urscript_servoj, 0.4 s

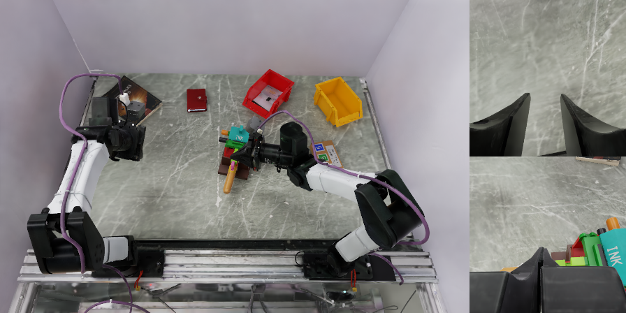R joints 33 87 41 31 -40 -7, 287 4 155, 27 94 -20, 96 -29 -5, 0. L joints 4 73 60 -45 9 15, 297 303 150, 54 -14 -83, -24 -97 0, 37. Camera -200 28 953, 52 -3 -85, 0 -100 3
servoj([0.5677, 1.5215, 0.7120, 0.5385, -0.7068, -0.1246]) # right
rq_move(255) # right
servoj([0.0651, 1.2691, 1.0527, -0.7850, 0.1640, 0.2643]) # left
rq_move(151) # left

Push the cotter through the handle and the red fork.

servoj([0.6895, 1.5025, 0.9960, -0.0964, -0.3575, -0.1400]) # right
rq_move(148) # left
